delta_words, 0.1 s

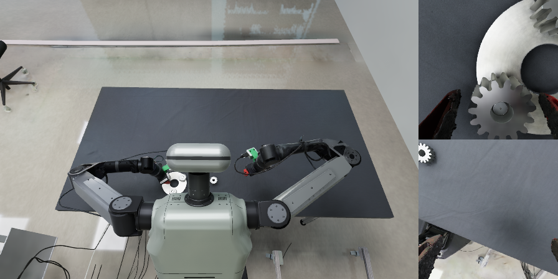R 216 960 392, -4 99 13, 92 -1 38, 92. L -243 1165 443, 23 97 12, 48 0 -88, 66. Camera 1198, 0 86 51, 100 0 0

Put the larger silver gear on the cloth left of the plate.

R up 1 away 2 L down 4 tipaway 0 close 40
